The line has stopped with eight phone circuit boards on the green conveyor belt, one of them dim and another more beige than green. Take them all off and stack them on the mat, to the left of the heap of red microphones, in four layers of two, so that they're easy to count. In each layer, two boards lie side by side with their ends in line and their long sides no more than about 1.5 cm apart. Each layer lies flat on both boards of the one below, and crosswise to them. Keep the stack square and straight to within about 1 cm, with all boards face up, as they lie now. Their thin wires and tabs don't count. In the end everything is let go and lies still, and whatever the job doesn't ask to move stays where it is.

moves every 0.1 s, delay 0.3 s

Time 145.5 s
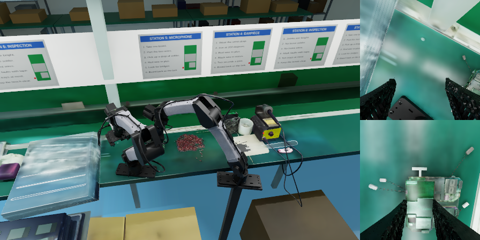C539 R465721467475597492482503598043 L426704454483595526580498559079

hold
hold
R501500500500501500514
R501500500500500500507
hold
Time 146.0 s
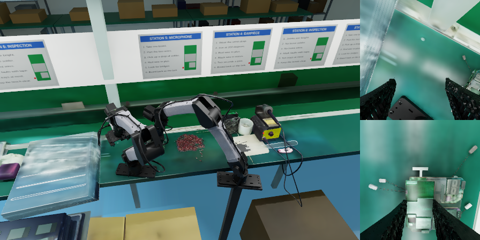C539 R465721467475597492482504598043 L426704454483595526580498559079

hold
R499498501
hold
hold
R500498501
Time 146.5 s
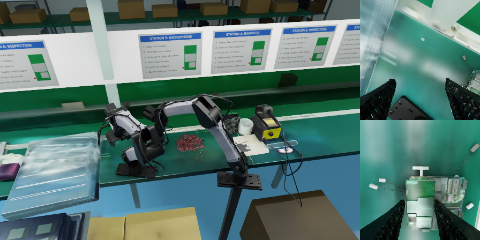C539 R465722467476597492483504598050 L426704454483595526580498559079

R500498501
R500493501
R500488501
R501478500500500499500
R503468499
R504462498499500498500
R508462496498501497500
R519468500496505496500
R529475506494508495500
R551482517489517492500
R568482530486525491500
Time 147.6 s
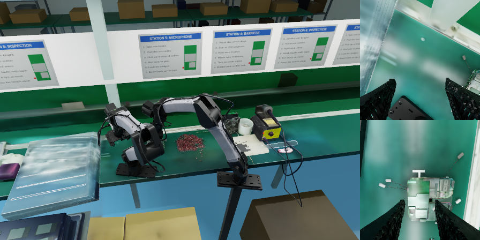C539 R464714467475597492483504598050 L426704454483595526580498559079

R582482540484531491518
R588484539483533490518
R587487535483533490510
R584489532484533490500
R581490532486533492500
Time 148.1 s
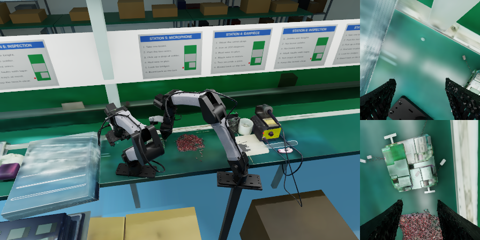C539 R484713481482597486509516598062 L426704454483595526580498559079

R579491534488533493500
R577493539491533494500
R577497541493532494500
R578501541496530494500
R579502541498528495500
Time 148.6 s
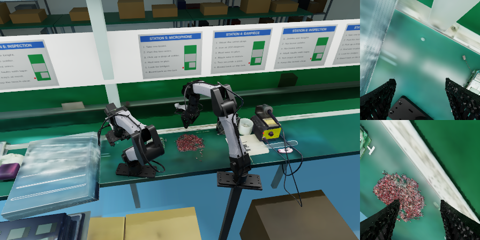C539 R518712501482597482553525581067 L426704454483595526580498559079

R581501542503523495500
R581501544506520495500
R582502544510514495500
R582503547514510495500
R581503548517506494500
